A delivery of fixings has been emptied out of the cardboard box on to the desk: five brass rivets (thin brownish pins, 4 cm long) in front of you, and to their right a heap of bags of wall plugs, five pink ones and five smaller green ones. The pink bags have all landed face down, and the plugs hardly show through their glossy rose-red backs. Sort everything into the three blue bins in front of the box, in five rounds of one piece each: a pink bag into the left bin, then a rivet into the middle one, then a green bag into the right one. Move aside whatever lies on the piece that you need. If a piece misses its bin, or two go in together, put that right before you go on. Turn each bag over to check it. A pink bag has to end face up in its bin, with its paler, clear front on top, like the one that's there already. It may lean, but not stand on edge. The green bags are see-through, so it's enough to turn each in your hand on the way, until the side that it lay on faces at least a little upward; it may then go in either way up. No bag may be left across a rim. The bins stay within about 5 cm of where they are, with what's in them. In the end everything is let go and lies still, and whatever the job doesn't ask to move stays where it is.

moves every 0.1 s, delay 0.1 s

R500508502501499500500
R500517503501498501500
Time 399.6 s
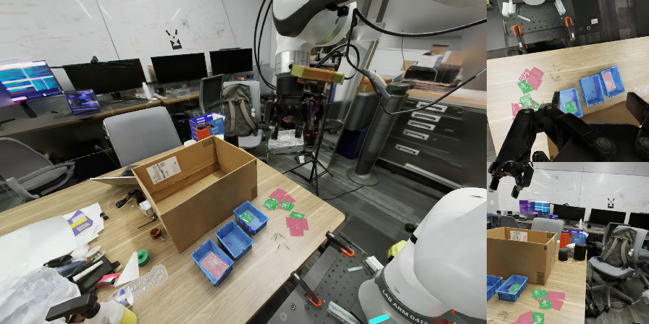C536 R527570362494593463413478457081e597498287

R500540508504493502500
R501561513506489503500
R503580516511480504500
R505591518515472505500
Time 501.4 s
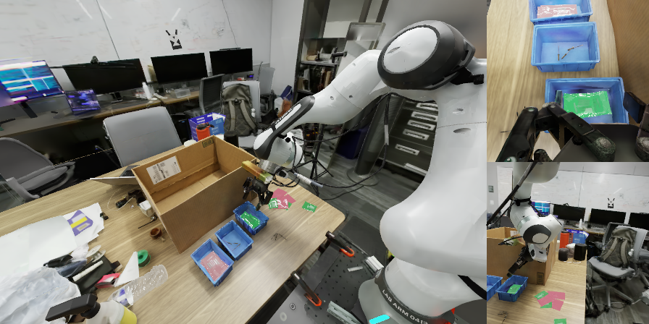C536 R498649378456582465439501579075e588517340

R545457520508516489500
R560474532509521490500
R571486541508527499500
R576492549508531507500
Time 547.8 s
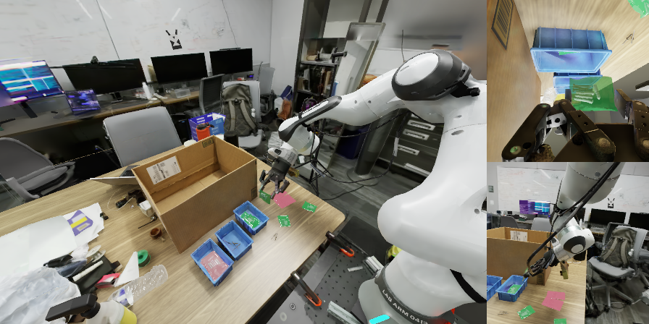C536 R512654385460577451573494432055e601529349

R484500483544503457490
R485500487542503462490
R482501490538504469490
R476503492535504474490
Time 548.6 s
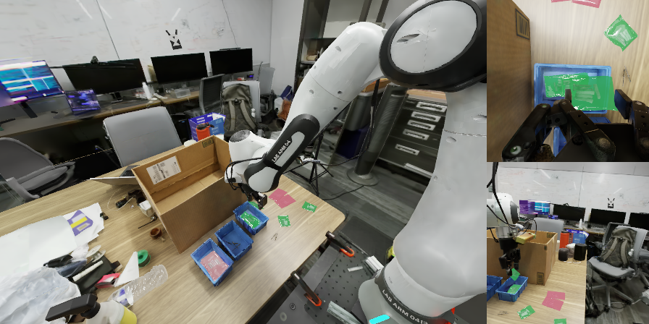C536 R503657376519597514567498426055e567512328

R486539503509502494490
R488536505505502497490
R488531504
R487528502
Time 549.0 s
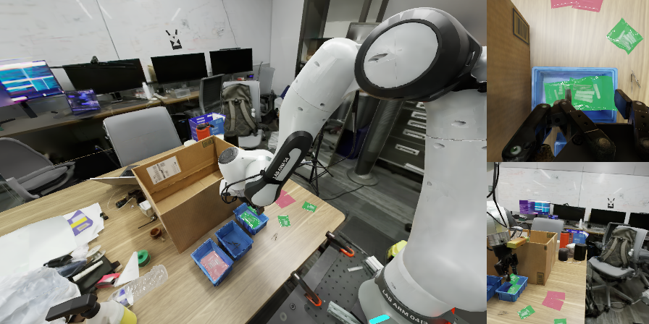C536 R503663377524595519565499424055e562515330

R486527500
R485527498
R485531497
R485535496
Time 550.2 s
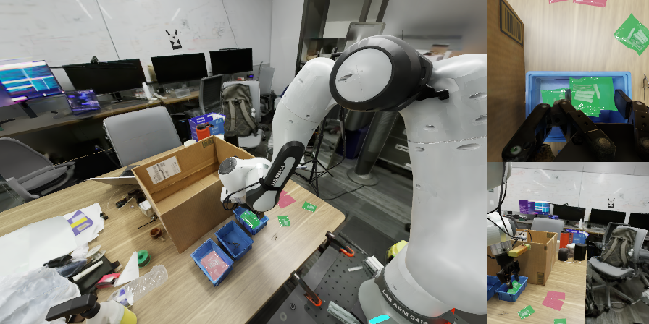C536 R503673378525595520565499424055e557522336

R487516494
R491512496
R494507498e495505501
R497501499e497501499
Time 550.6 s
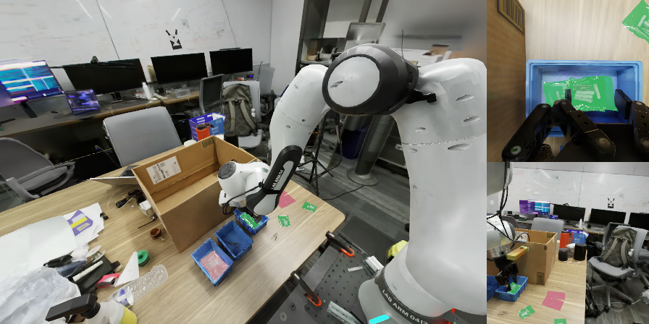C536 R500677377523595519565499424055e555524337

R499498500
R501497500
R503497500
R503497500
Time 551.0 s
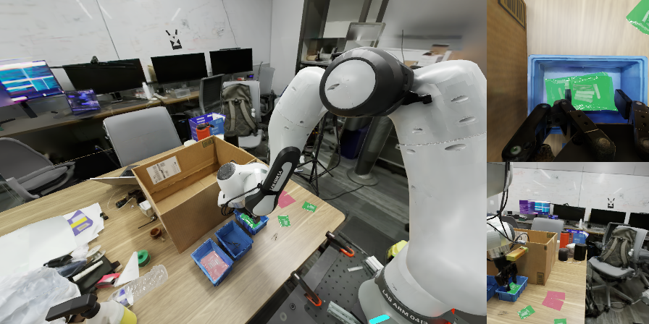C536 R499677377523595519566500425055e555525337

R503497500
R502497499
R502497499
R501497498
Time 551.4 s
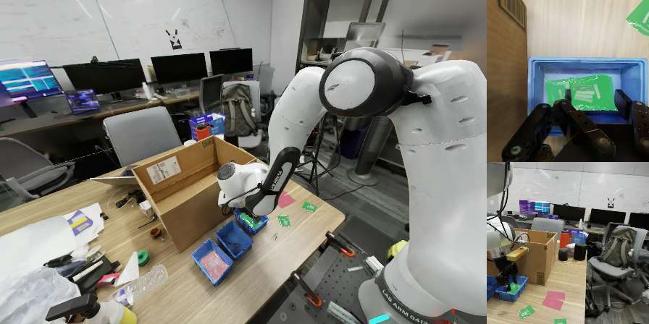C536 R499677377523595520566500425055e555525337

R502497498
R502498498
R503499498
R502500498
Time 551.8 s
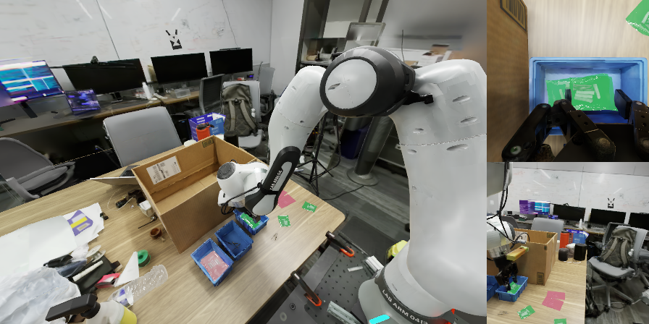C536 R499677377523595520565500424055e555525337

R502500499
hold
hold
hold
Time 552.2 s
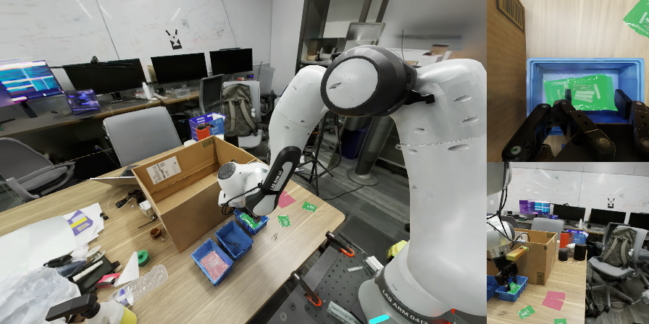C536 R500677377523595519565500424055e555524337

hold
R500500500500499500521
R500500500500500500521
R499500500500500500521
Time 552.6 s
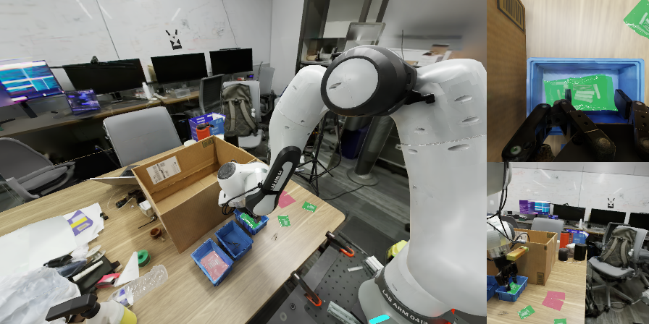C536 R500677377523595519566499424060e555524337

R499500500500500500515
R499500500500500500506
hold
hold
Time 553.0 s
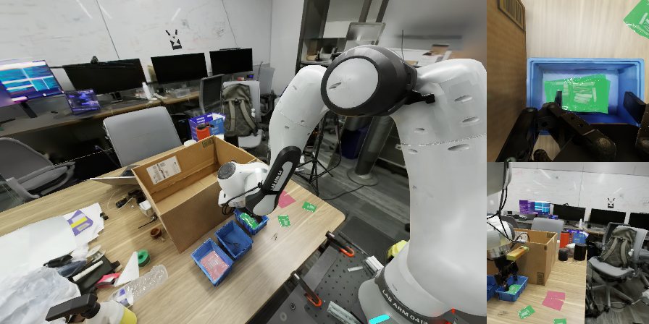C536 R500676377523595519566499424076e555524336

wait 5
R500492500
R500484500
R500462501501504501500
R502443500501508502500
R513439507502516504500
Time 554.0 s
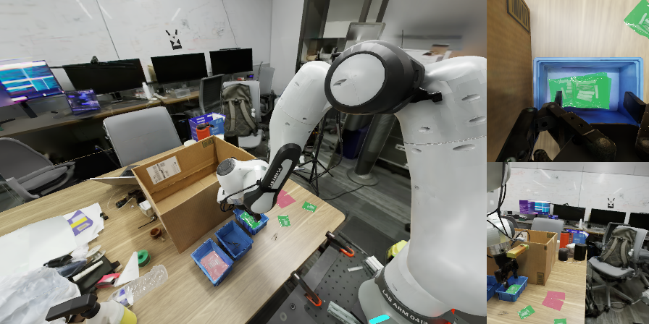C536 R497668378520596518561502421076e559519333

R524443515502523506500
R539463526502534509500
R547482534501544512500
R545497534499552514500
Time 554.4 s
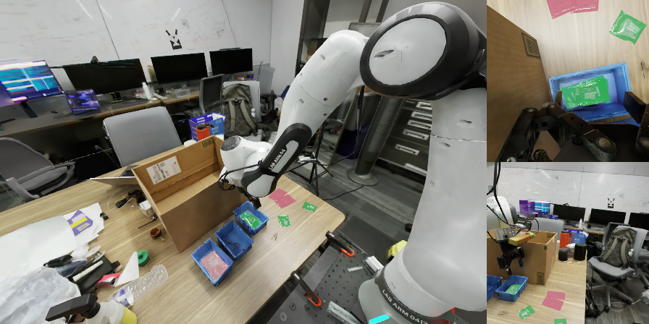C536 R506655387516598514531508405076e566513328

R540505533498556515500
R533507529496559515500
R527506526494559514500
R523505524491559513500
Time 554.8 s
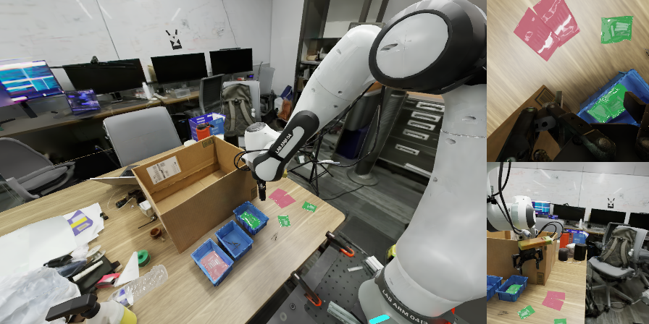C536 R517655396505600502472504404076e573512330

R521506523488559512500
R519507524484558510500
R517508525480558509500
R516509524475556507500
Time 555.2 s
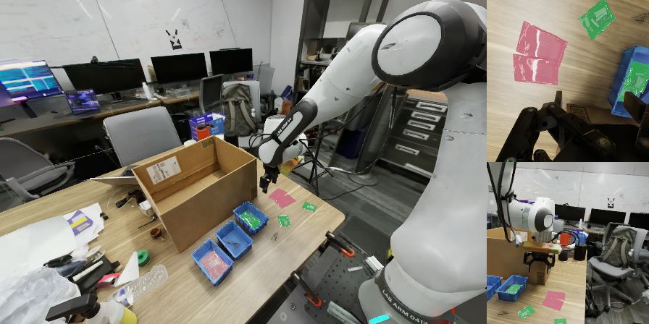C536 R525655403490599490424486437076e577513334

R514509524471555506500
R513509525467553504500
R513509526465552502500
R516510529461549500500e511544549
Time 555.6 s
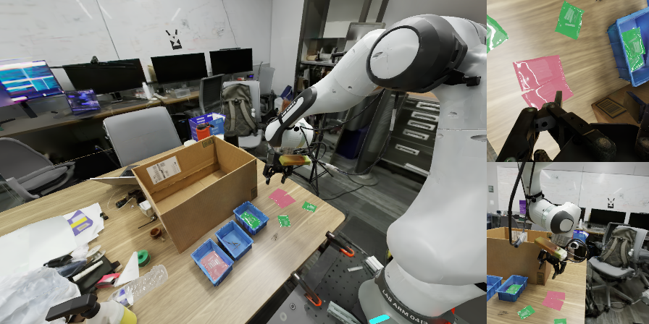C536 R530655408476593473406471484076e581518341

R518511531458547498500
R520515535456544496500
R522520538455541495500
R519537533456536493500
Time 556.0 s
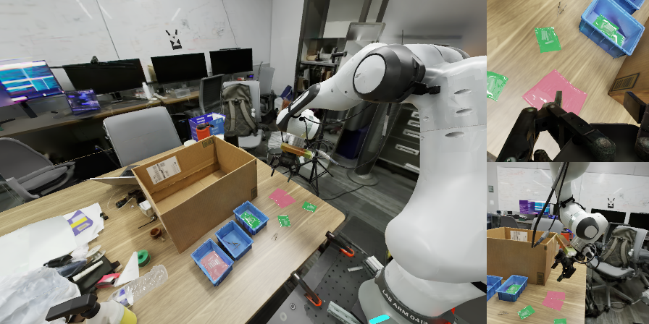C536 R538656417457577452413479544076e586534355

R515554527456531492500
R508564518463523493500
R502568511469517494500
R500558506479511495500
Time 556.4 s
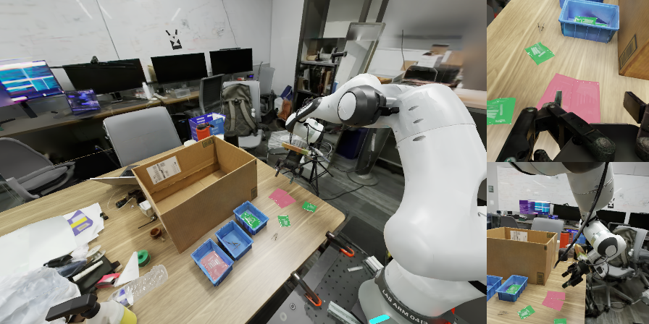C536 R541669422448562441425499566076e589552365

R500545505486506496500
R502530504491503497500
R503519503494502497500
R503513501494501497500
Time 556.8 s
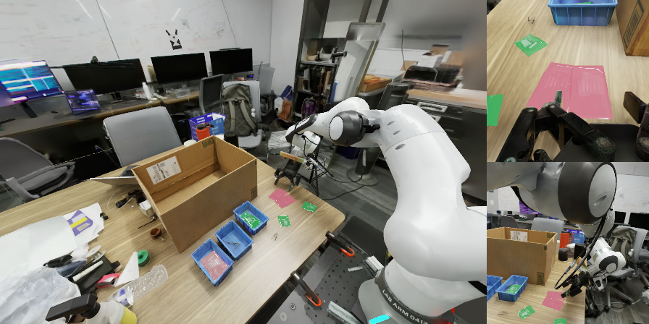C536 R540680423446559439428505569076e589566370

R503511498494501497500
R504511497494501497500
R504512495494501497500
R505512495494501498500
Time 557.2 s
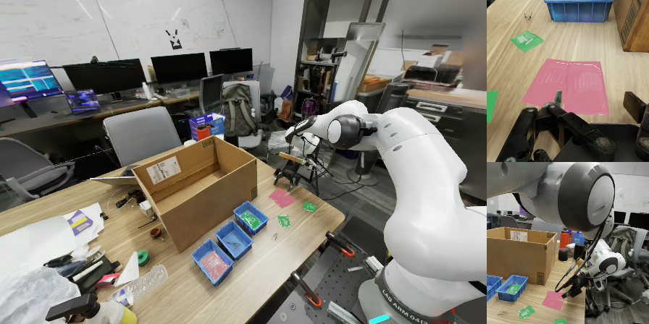C536 R539682424446559439428505569076e589569370

R505511494494501498500
R505510494494501498500
R505510494495501498500
R505508495495501498500
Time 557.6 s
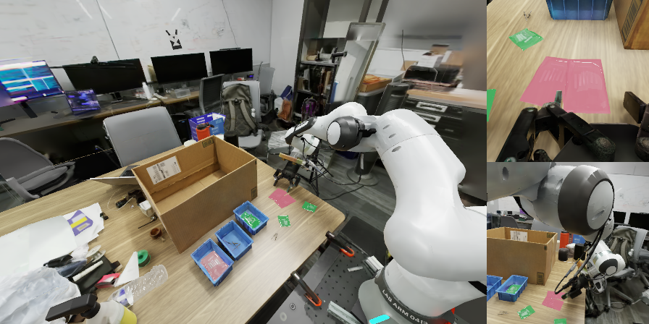C536 R539683424446559439428505569076e588571370

R505507495495501498500
R505507495495501498500
R505507495495501498500
R505507495495501497500
R505507495495501498500
R505505497496500498500
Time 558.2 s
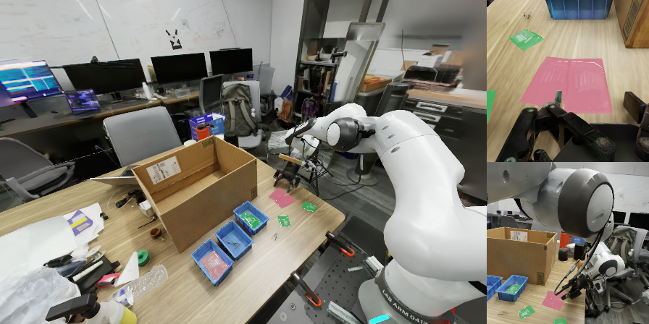C536 R540684423446557438429508570076e589572370

R505503499
R504501500
R503499500
R502499500
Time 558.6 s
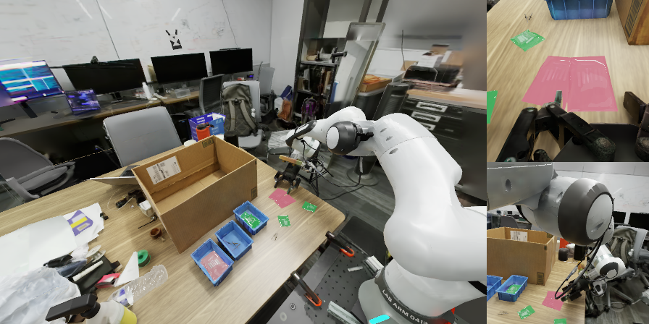C536 R540685423446556437429510570076e589574371

hold
hold
hold
hold
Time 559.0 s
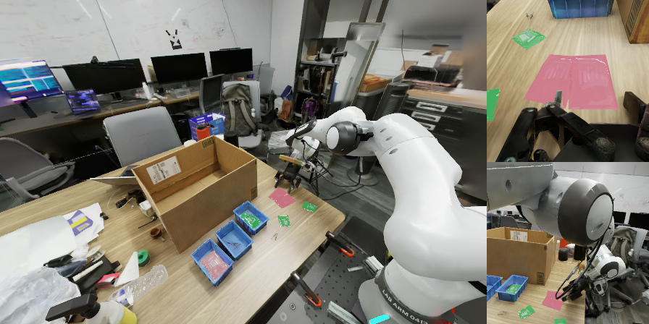C536 R541685423447557437428510569076e589575371

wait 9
R501500499500500500460
R501500499500500500460
R501499499501500500460
R501501499500500500460
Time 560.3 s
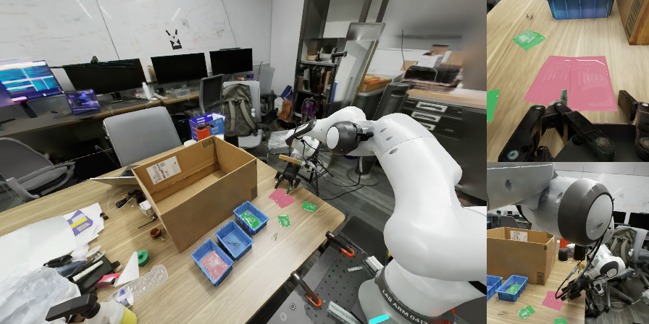C536 R540684423447557437428510569058e589574371

R501501499500500500460
R501501499500500500460
R501501499500500500460
R501501499500500500460
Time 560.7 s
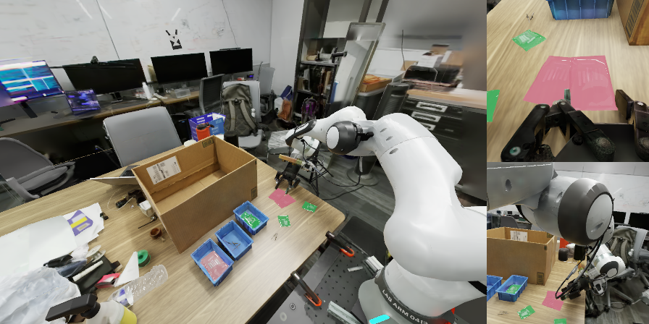C536 R540684423447557437428510569057e589574371

R501501499
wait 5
R501493499
R500485499
R499462499507497501490
R498439500514493503490
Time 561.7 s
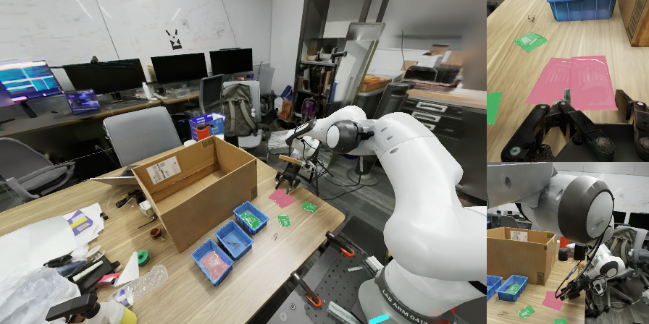C536 R541683422447556436428510568057e589569370

R497416499523486505490
R496401496530480506490
R494403488534475506490
R492410481536471505490
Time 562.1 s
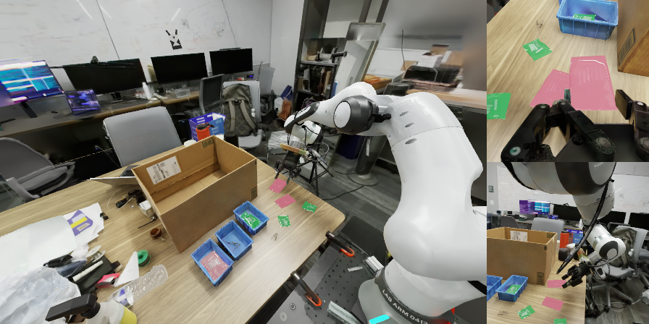C536 R539656424455570445416487552057e587544361

R483435464538467505490
R474457452539463504490
R468477443539459503490
R467487440540456501490
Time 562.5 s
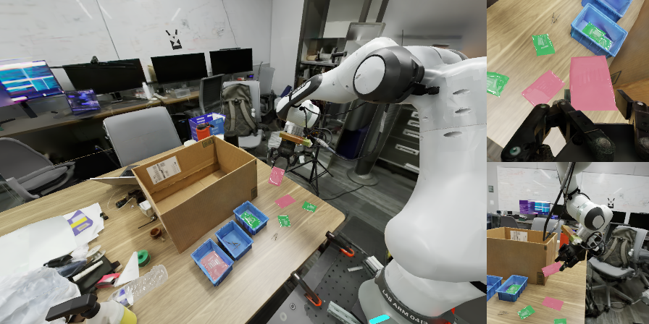C536 R529643412470587460405471509057e583521343

R468490442540454499490
R470489446539453498490
R470486449539453497490
R468484451538453496490
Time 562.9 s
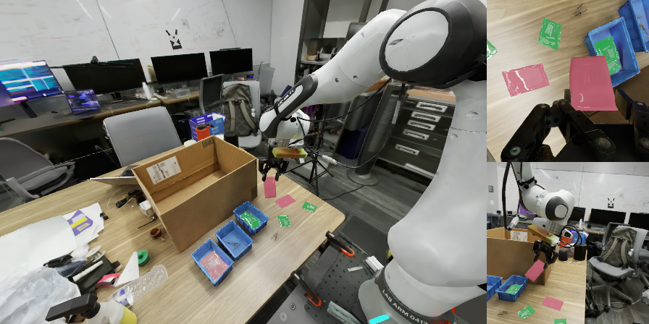C536 R518644395486598485413481454057e578508325

R467483453537457497490
R466482455535462498490
R468483462530471500490
R471483468526479502490
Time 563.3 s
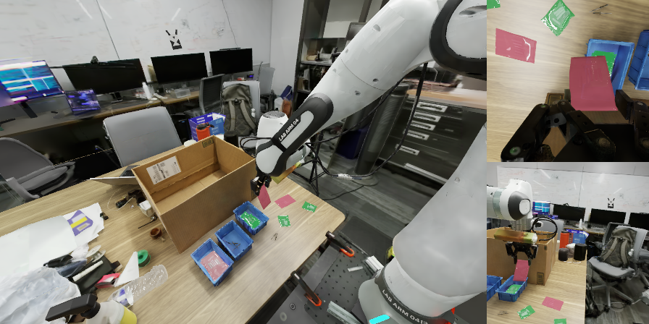C536 R509642381492599512436503423057e577503313

R473484475521486505490
R473484481517491507490
R474484485514494508490
R474484488513496509490
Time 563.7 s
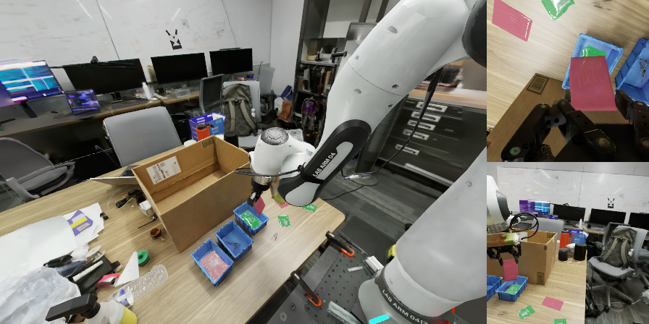C536 R503641371486595528448517416057e578501307

R474484490512498510490
R473484491512499511490
R470483492511500512490
R466482492511501514490
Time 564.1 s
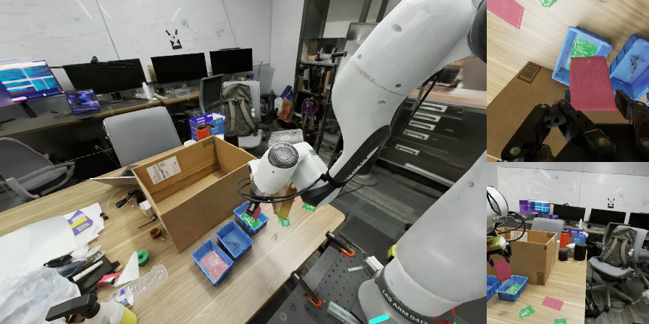C536 R500641363477590538451523416057e577501306

R461481490512502516490
R458481487513503518490
R453479483514504521490
R448478478514504524490
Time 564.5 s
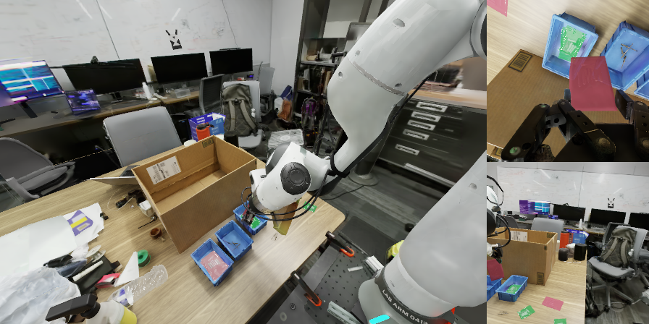C536 R493641355466581547447525419057e575501303

R441476467514504529490
R438475457513505533490
R435476446511504535490
R434477438509504535490
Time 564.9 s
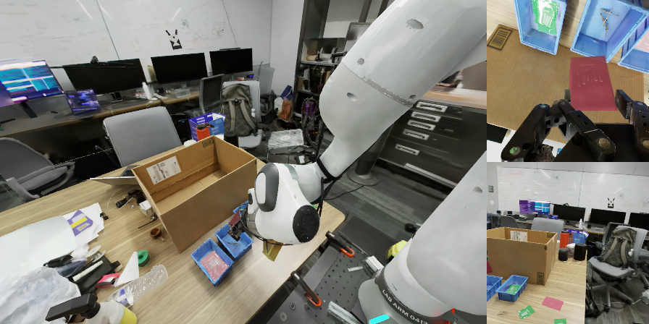C536 R480638344450565557439520424057e572501300

R440492446506503530490
R447508455504503525490
R461532475501503520490
R471551489500504518490e423549557
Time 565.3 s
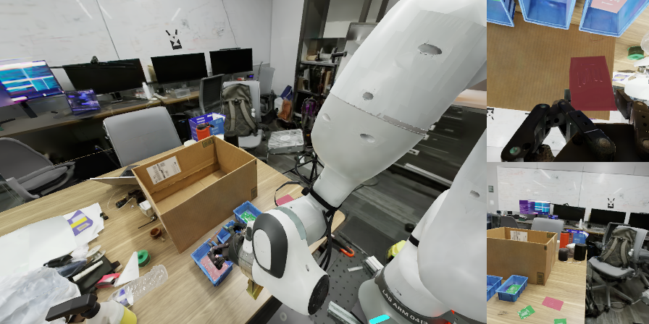C536 R467638328434542562435508425057e561506303

R477555498498503513490e429553557
R480554502498503510490
R480537505498503506490
R480520506499503505490
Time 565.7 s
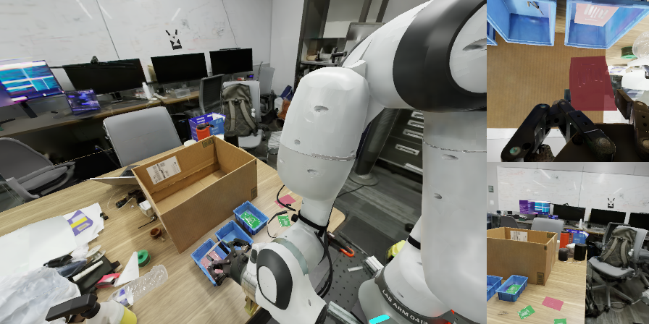C536 R467652326431538562434502425057e548515313

R480507506499503504490
R481498505500502504490
R483496505500502504490
R485496505501502503490
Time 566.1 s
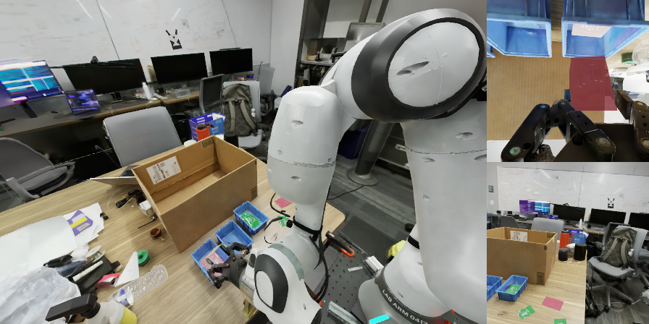C536 R465654326431538562434501425057e545519317

R487498505501502503490
R492500503
R497502502
R500502501
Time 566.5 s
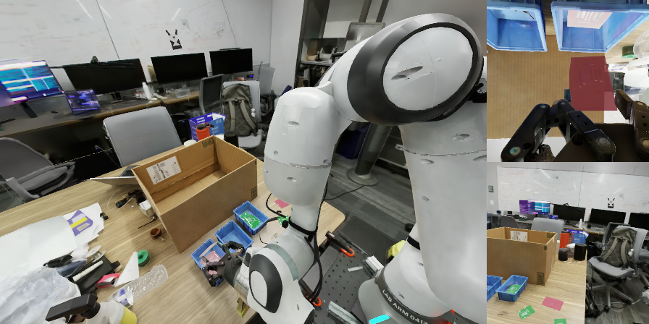C536 R461653327431535563433500426057e543520317

R502501501
R502500501
R502499501
R501499500
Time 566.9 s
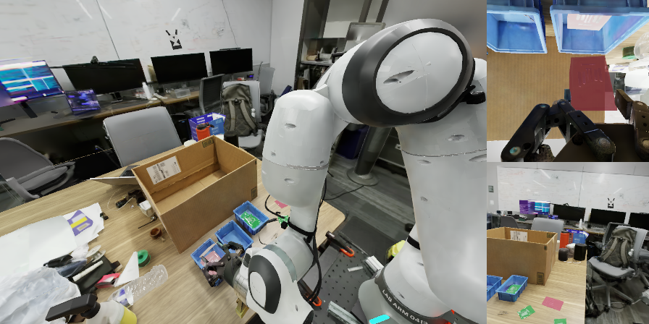C536 R461653328431535563432500426057e543520317

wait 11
R500502501
R500506501
R498516502
R497526503e488528531
R496531503e486535537
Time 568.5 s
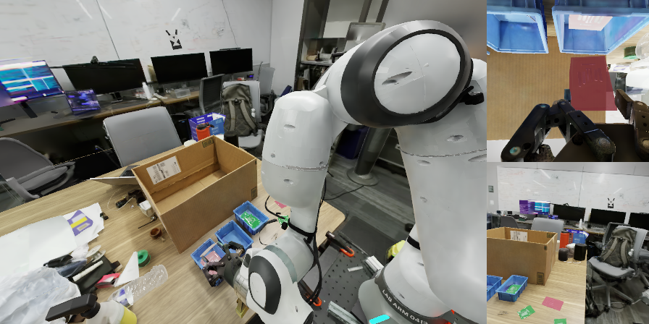C536 R462655328432534564432500427057e541523319

R493534503
R492530503
R491524502e495531535
R491516501e499523529
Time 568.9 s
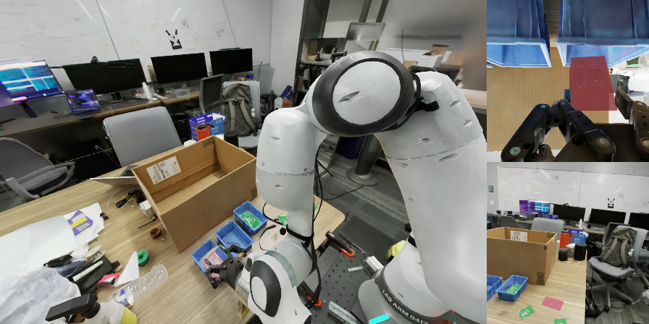C536 R462662329432535565431500428057e538529325

R492510500
R493507500
R493504499
R493503498
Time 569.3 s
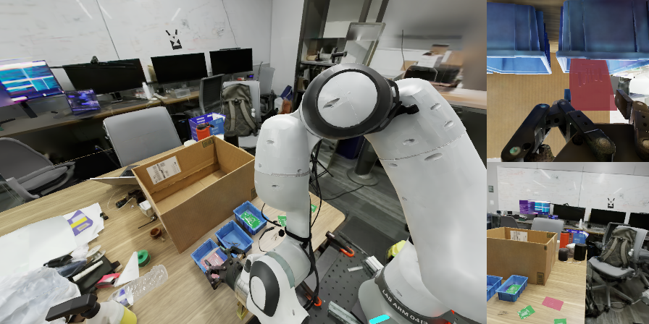C536 R462664329432535565431500428057e538533328

R493502498
R495503500
R497503501
R499503500
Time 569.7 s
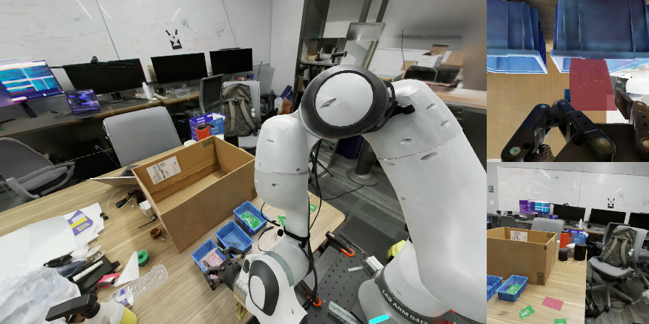C536 R460664329431535564432500427057e538533330

hold
hold
hold
hold
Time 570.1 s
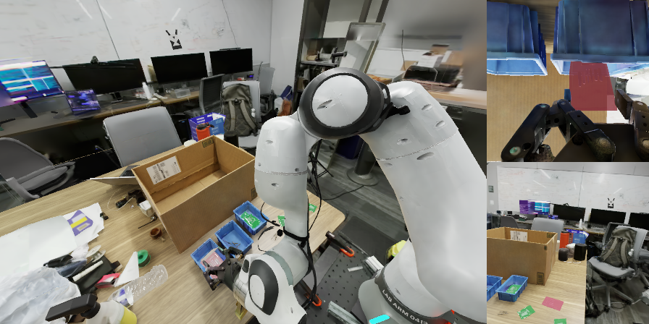C536 R460665329431535564432500427057e538534331

hold
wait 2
R500499500500500499514
R500499500500500499513
R500499500499500499513
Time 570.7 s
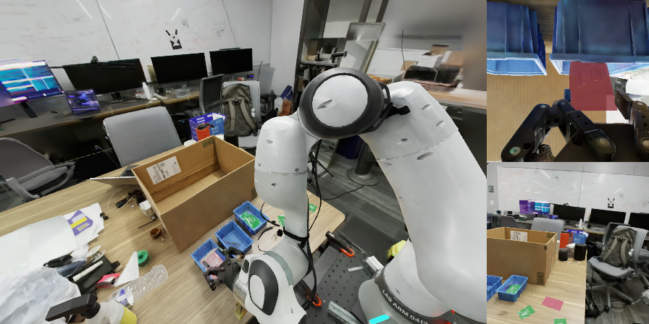C536 R460665329431535564432500427061e538534331

R500499500499500500508
hold
hold
hold
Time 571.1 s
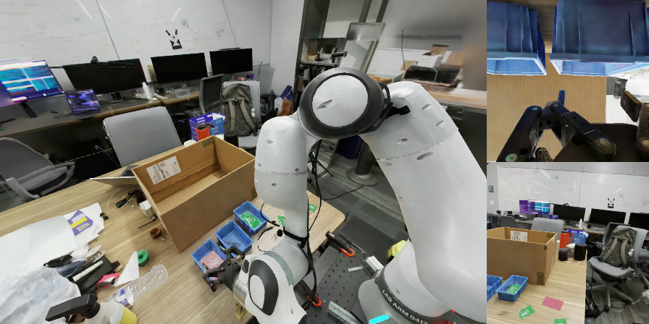C536 R460665329431535563432500426070e538534331

hold
hold
R501498501
R501499501
